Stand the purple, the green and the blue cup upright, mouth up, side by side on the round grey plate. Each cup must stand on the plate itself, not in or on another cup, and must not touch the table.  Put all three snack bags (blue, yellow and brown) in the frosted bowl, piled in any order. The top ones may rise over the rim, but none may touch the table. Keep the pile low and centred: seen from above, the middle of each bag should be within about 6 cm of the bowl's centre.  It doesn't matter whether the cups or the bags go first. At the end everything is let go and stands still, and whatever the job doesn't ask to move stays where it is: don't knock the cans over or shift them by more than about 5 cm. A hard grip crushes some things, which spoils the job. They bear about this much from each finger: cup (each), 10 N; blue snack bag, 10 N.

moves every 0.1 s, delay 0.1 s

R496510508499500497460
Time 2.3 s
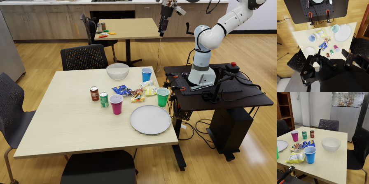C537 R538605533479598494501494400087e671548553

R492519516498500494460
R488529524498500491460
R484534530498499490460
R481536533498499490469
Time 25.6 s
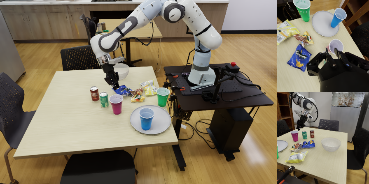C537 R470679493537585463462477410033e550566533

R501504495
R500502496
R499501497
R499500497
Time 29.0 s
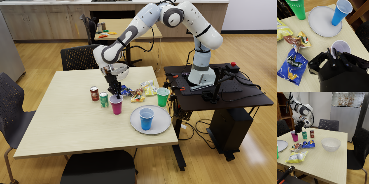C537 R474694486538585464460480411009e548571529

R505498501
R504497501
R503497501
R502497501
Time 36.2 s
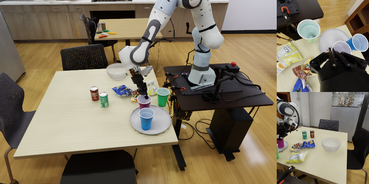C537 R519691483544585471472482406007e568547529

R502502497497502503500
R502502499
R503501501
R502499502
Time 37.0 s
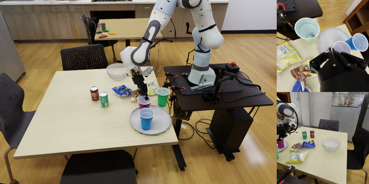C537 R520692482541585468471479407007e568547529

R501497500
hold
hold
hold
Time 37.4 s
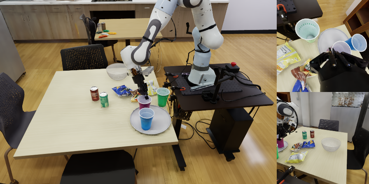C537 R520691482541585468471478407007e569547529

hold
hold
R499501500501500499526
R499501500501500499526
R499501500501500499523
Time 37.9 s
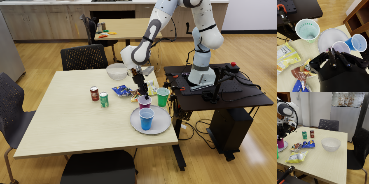C537 R520691482541585468471478407015e569546529

R499501500501500499513
hold
hold
hold
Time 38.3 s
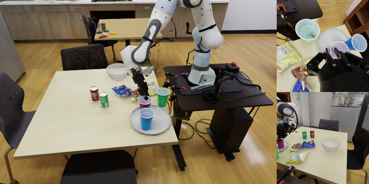C537 R520691482541585468471479407033e569546529

hold
hold
hold
hold
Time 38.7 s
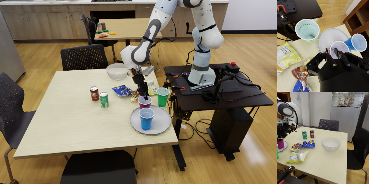C537 R520691482541585468470479407033e569546529

hold
R495490504
R490479509
R485468513
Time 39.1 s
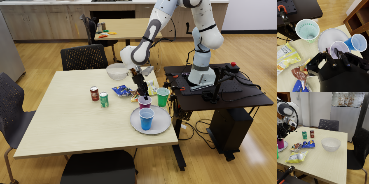C537 R519690483542585469471480406033e569546530

R484459517499499501500
R495458523
R506460529499498501500
R520467534499497501500
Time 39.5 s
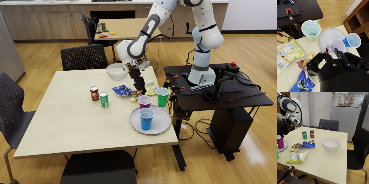C537 R514682487543585469472480406033e571544532

R530474537499497501500
R538480538499496501500
R542483538499496502500
R545486537498495502500
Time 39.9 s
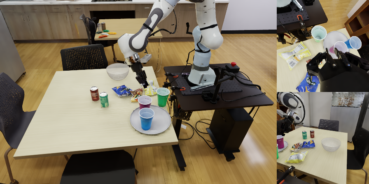C537 R519676496544585471474481405033e577540535

R546488535498495502500
R547491534498495503500
R546494531498496503500
R536495523498497503500
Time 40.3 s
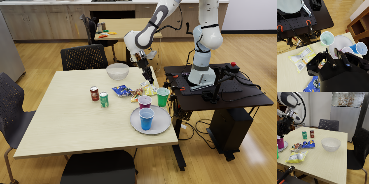C537 R530674506546585473477482404033e585536539

R532500518498497504500
R527504514498497504500
R524507512499497505500
R521508511499497505500
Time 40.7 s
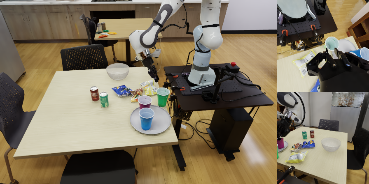C537 R539675511548584473480481404033e590533541

R515505509499498505500
R511505506499499505500
R508505504499499505500
R507506503498499505500
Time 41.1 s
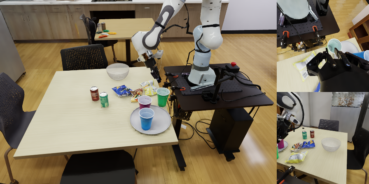C537 R542677512548584474480481404033e591533541

R508507501498499505500
R508509500498499505500
R507509498498499505500
R505507497498500505500
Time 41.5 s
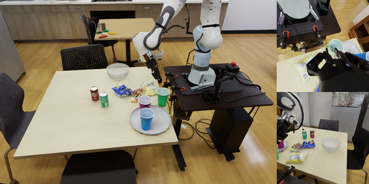C537 R544679513548584475482481403033e591533541

R504505497498500504500
R503504497498500504500
R502503497498500504500
R502503497498500504500
R502503497498500504500
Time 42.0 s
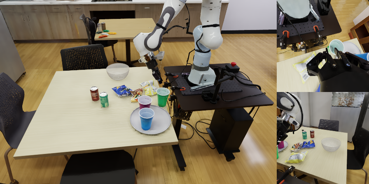C537 R544679513548584475482482403033e591533541

R502502497498501504500
R502500498498501503500
R501498499
R500496500
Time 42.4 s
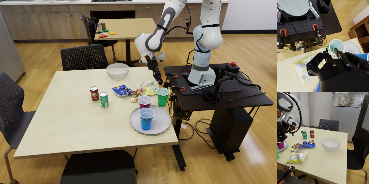C537 R545681512545585474483480404033e591533541

R500496500
R499498501
hold
hold
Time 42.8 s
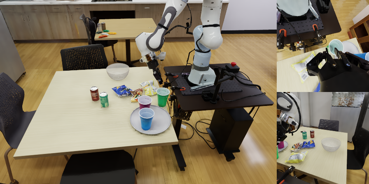C537 R545680512544586473482479404033e593532541

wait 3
R505510497
R509519495
R509519495
R509523495
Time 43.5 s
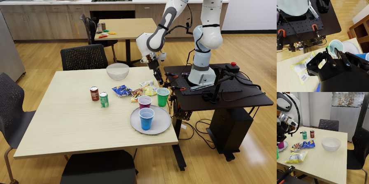C537 R546681511544586473482478404033e592532541

R508522495
R507522495
R505517496
R504515496
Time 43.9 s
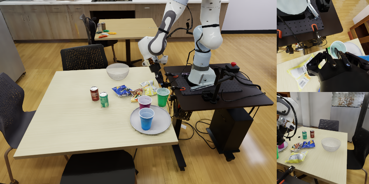C537 R549686510544586473482478404033e589534540

R503513495
R503513495
R503513495
R504513495
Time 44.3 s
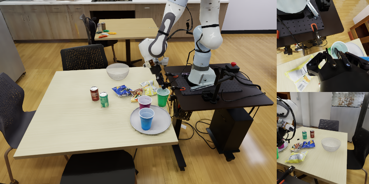C537 R551689509544585472482478404033e587534539

R504514495
R503512496
R502509497
R500507498
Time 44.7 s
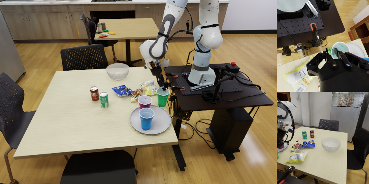C537 R552691509544585472482478404033e586535538

R499505498501499500474
R499505498501499500474
R499505498501499500477
R499504498501499499488
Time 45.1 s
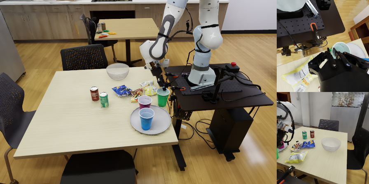C537 R552692508544586473482479404014e585535538

R499503499
R498502500
R498502500
R499502500
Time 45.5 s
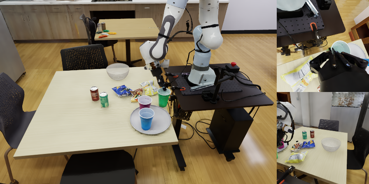C537 R552692508544586473483479404008e585536537

R500502500
hold
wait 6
R501500500500501499506
R501500500500501499506
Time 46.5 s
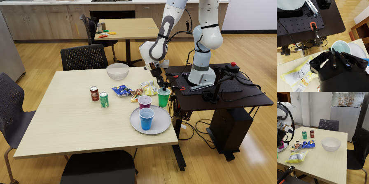C537 R551693508544586474483479404008e584536537

hold
hold
R498497499
R498496499
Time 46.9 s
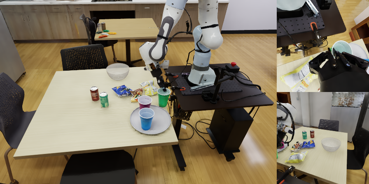C537 R552694508545585474483480404014e583536537

R499497499
R500497500
R501497500
R501497500
R501497500500500500494
R501497500500500500494
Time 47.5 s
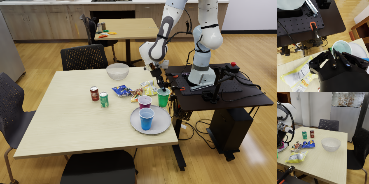C537 R551694508545585474482480404012e583536537

R501497500500500500495
R501497500
R502498500
R502498500
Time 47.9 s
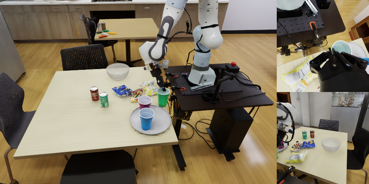C537 R551693508545586473482479404008e583536537

R502499501
R502500501
R502500501
R502501501
R502501501
hold
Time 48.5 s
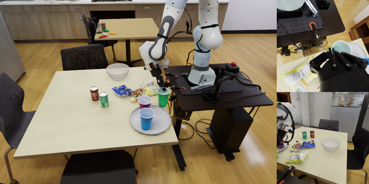C537 R551693508545585473482479404008e584536537

hold
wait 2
R499490501
R499480501
R500466501
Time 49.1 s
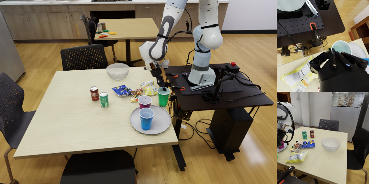C537 R552692508545585473482479404008e585536537

R500455502
R501463504
R501475505
R503488506
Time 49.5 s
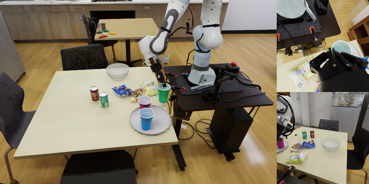C537 R551681507544585473482479404008e593532540

R503497506
R502501505
R500502505
R499501504
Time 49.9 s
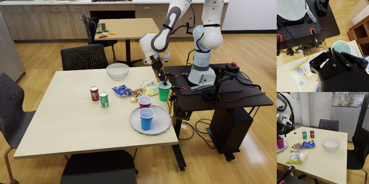C537 R552680507544586473482479404008e597531541

R499501502
hold
hold
hold
